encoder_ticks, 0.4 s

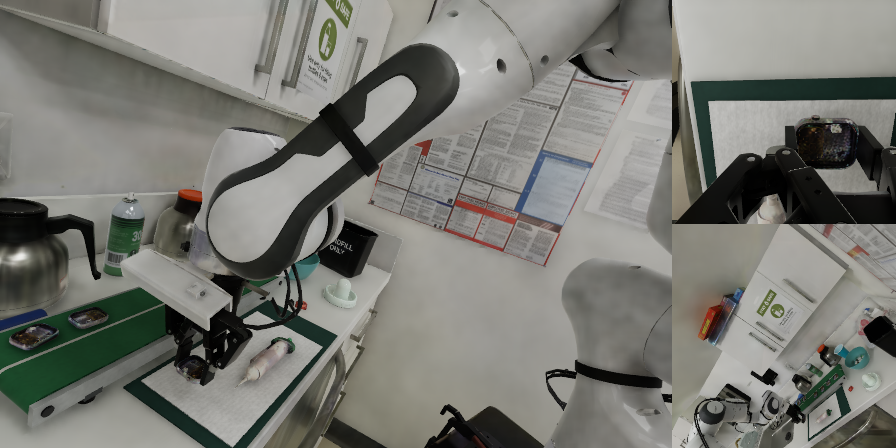R joints 64 19 -24 -131 15 149 92, 415 340 70, 0 2 -100, 90 43 1, 46. Camera 35 532 432, 69 -69 -23, -63 -72 29
2781,2268,1770,559,2220,3740,3090,46

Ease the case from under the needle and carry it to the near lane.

2658,2415,1778,843,2236,3581,2995,6
